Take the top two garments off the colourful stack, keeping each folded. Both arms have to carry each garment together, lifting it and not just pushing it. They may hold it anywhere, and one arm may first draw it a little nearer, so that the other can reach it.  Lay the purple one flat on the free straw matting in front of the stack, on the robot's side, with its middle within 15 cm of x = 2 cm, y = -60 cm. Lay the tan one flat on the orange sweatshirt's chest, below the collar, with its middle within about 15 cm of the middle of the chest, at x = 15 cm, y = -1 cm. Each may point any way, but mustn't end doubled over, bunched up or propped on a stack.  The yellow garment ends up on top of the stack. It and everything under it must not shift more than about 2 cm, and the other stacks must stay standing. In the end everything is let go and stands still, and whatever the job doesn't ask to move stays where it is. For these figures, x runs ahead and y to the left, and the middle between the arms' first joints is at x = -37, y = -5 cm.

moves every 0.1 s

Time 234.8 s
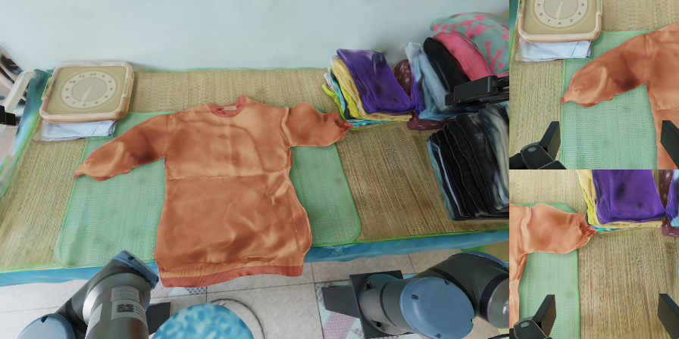C563 R608589334497587549600500506088 L381592315495587549600501508088

R502503503500498499500 L508501503500499498500
R504506505500497498500 L517503505500497496500
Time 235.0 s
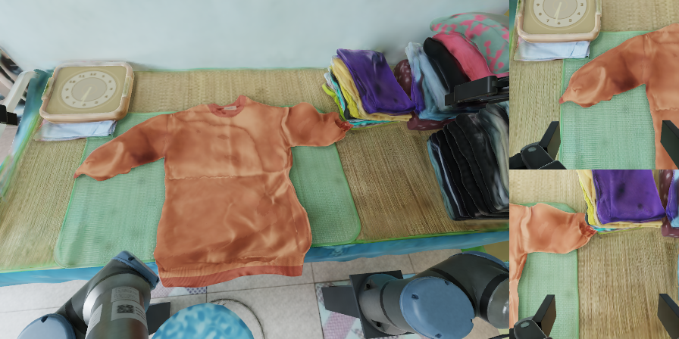C563 R608590334497587549600499507088 L382592316496587549600500509088

R509513512501493496500 L537506511500494490500
R512518516501490494500 L552509515500492486500
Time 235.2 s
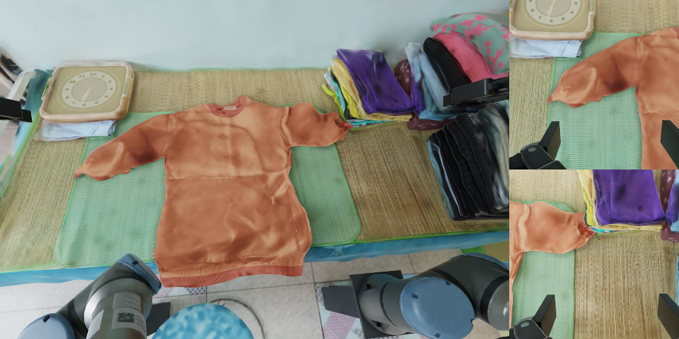C563 R610592337497587549599496512088 L389593318499587549599494513088

R516523520501487492492 L564511519500491483500
R516524520501486491492 L567513520500490483500
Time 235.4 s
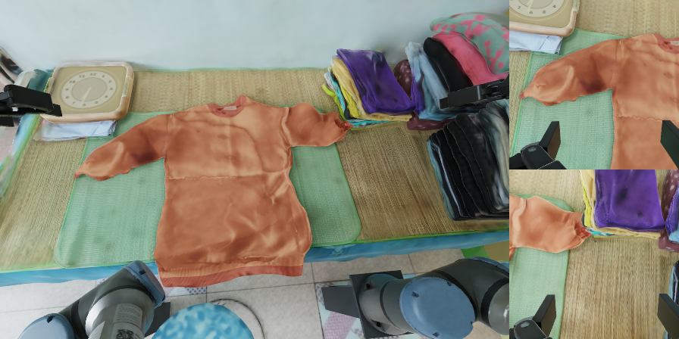C563 R613596340498587550598491520084 L401595322506587549597483519088

R516525521502486491489 L568514520500490483500
R516524521502486492500 L569514520500490483500
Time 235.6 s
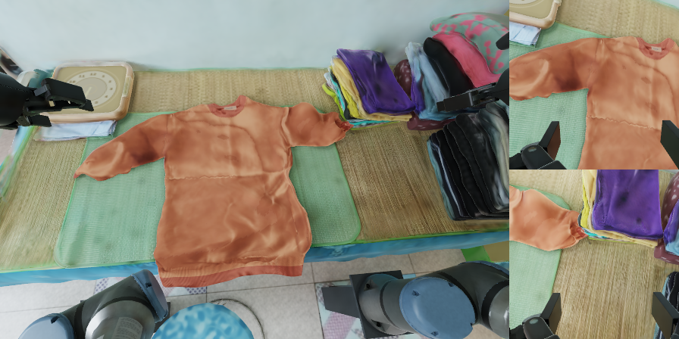C563 R615601344498586551595485529078 L414598325512586550593472525088

R516524521501485492493 L568515519500491484500
R516524521501485491500 L569516518500491484500
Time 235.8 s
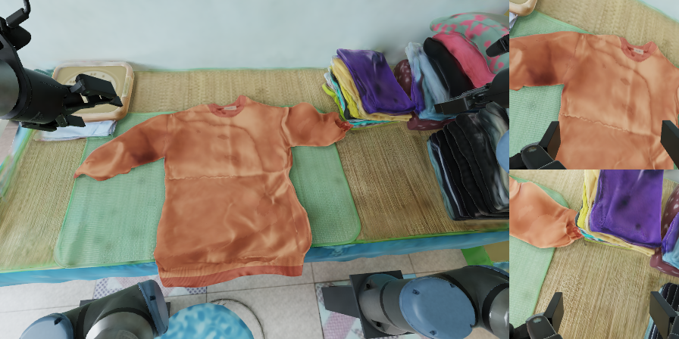C563 R618605348498586551591480538075 L427600329518584551588463530088

R516525521501485490494 L569517518499491484500
R516524520502485491500 L569517517499491484500
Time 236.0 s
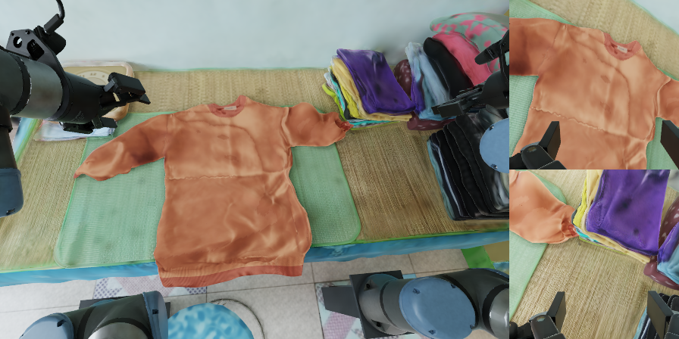C563 R621610352498586552585474546072 L440603333523582552582454535088

R517524520501484491494 L570517517500491485500
R516524521501484491500 L570518516500491485500
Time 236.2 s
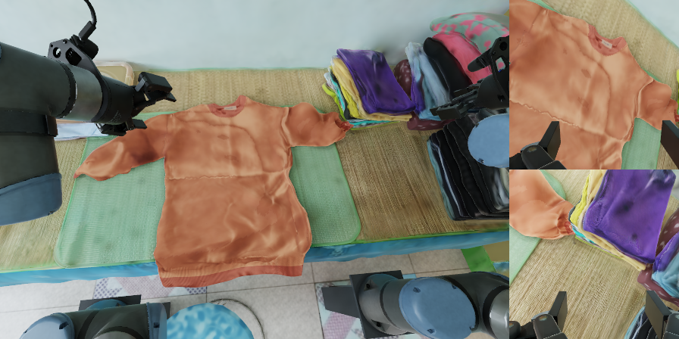C563 R624614356498585552578469554069 L453606336528579554575446540088

R516524521501485490493 L570519516500491486500
R516524521502485491500 L569519516499492486500
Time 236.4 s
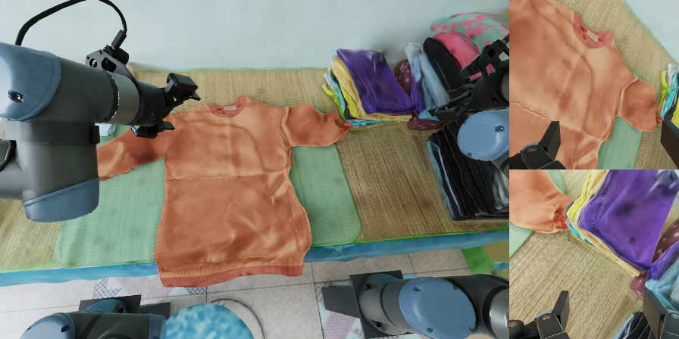C563 R626618359498585553572465560067 L462609338532577555569441543088

R516524520502484491493 L570519515500492486500
R516525521502484491500 L570520515499492486500
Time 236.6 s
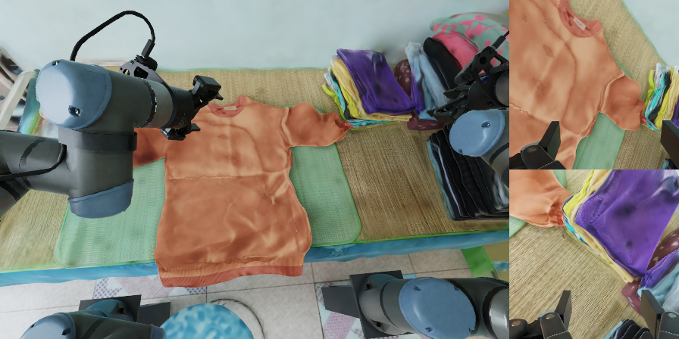C563 R630623364497584554562459567062 L479613342536573557559434547088

R516524521501484490493 L571520515500492487500
R517524521501485490500 L571520515500493488500
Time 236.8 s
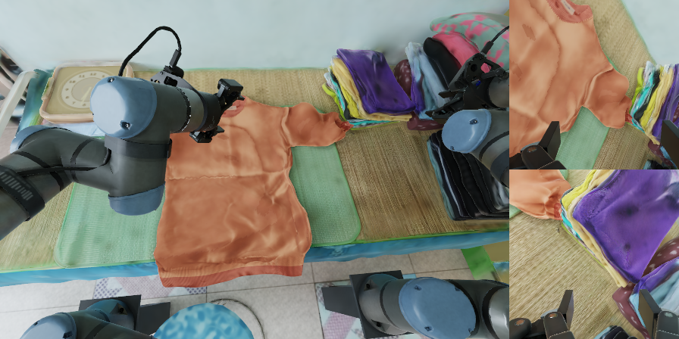C563 R633628368497584554552455573058 L492617345539570559551430550088

R517524521501484490493 L571520514500493488500
R516524521502485491500 L571521513499493488500
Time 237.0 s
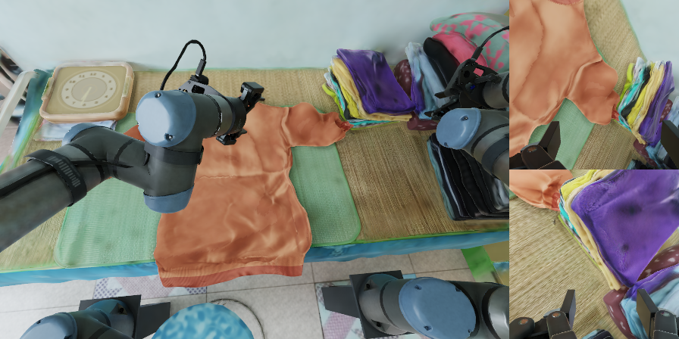C563 R636632372497584554541451577055 L505620348542567561543426552088

R516523521502484491493 L572522513499493488500
R516523521502485491500 L572523513500493488500
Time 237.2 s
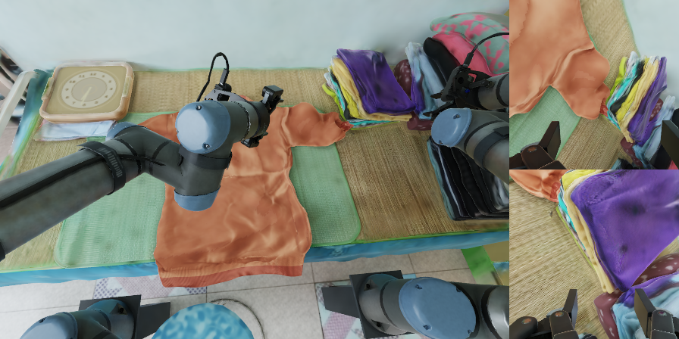C563 R639637375496583555530448580051 L518624350544564563535423554088

R516523521502485491493 L572525513500493488500
R516523521502486491500 L571526513500493488500
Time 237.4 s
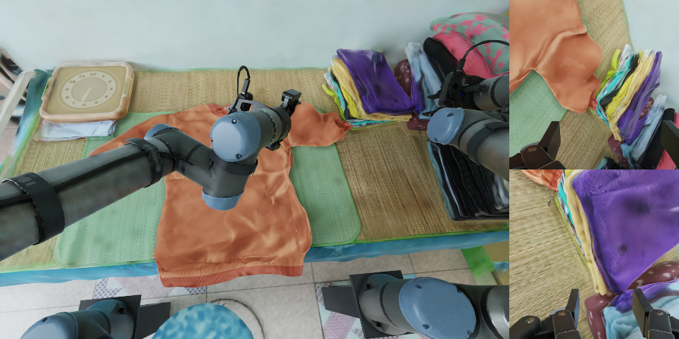C563 R642641379496583556520446582048 L532629353546560565526421555088

R516522521501486491493 L571526512500494489500
R516523521501486491500 L571526512500494489500
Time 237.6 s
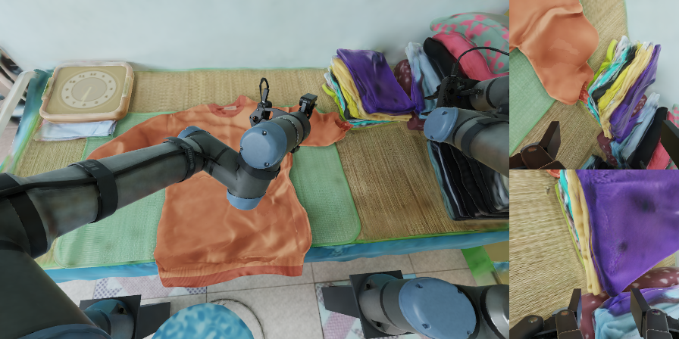C563 R644645383495583556509445583044 L545634356548557567518419556088

R516523521501486492493 L571527511500494489500
R516523521502486492500 L571529511500493489500
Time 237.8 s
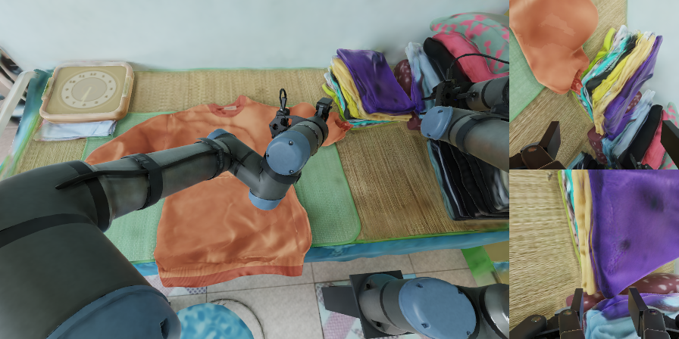C563 R647650387495583556498444583041 L558639358549553569510418556088

R516522521502486492494 L571529510500493489500
R515522520502487492500 L571530510500493489500
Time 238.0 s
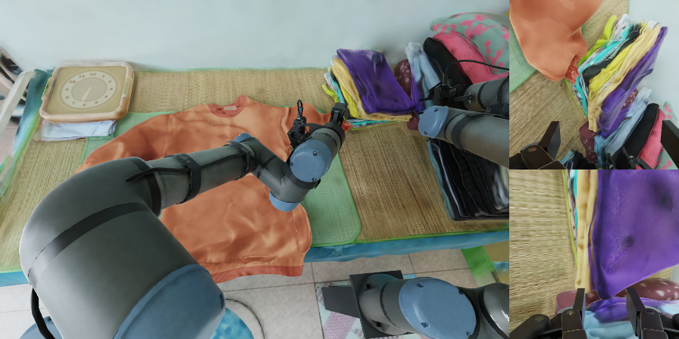C563 R650654391494582557488443581038 L571644360549550571501417556088

R511515514501491495500 L568529509500494490495
R506508508500495497500 L565529508500494490495
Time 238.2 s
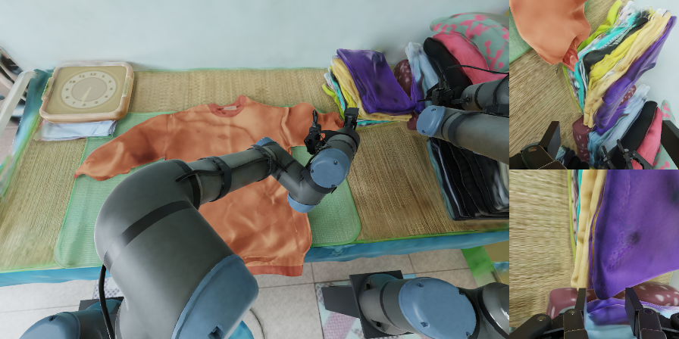C563 R652657393493582557482443580036 L584649362550546573494417556085

R502502502 L549521506500496493495
L534516504500497495500
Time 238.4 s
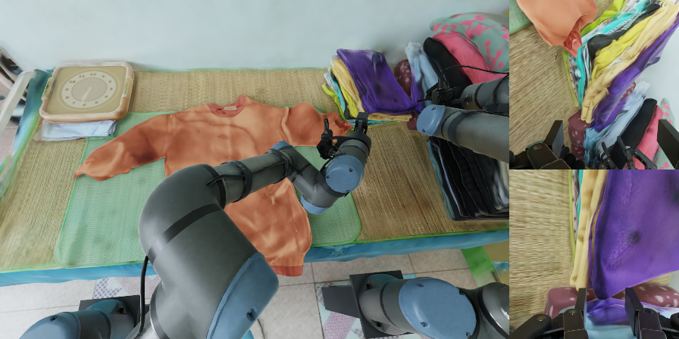C563 R652657394493582556481443580036 L593653363550544575488418556083

L514507502
L506504501
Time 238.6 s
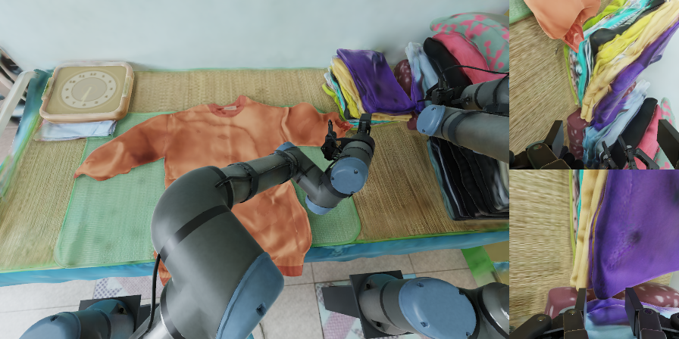C563 R652657394493582556481443580036 L595654363550543575487418556083

hold
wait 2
R501506505
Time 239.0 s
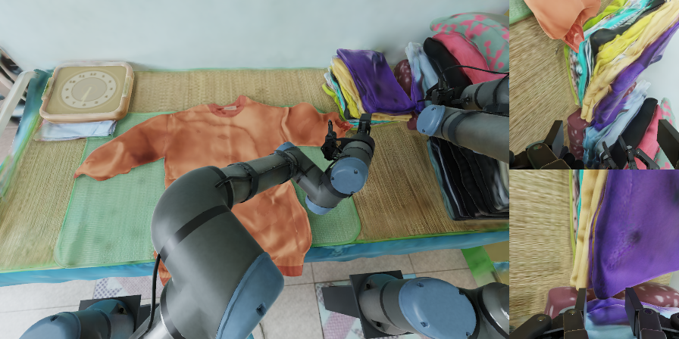C563 R652657394493582556481443580036 L595654363550543575487418556083

R501512510
R500520516
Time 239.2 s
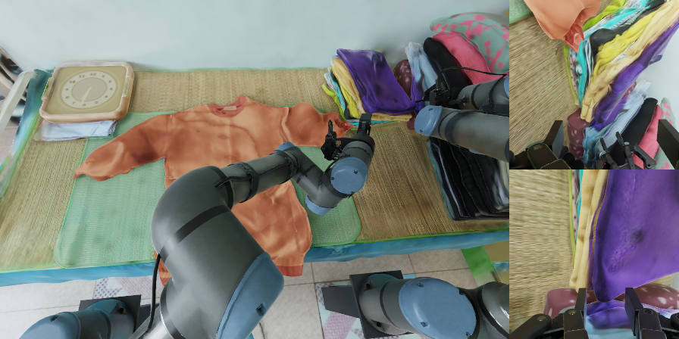C563 R652660396493582556480444580036 L595654363550543575487418556083

R499523519
R498523518
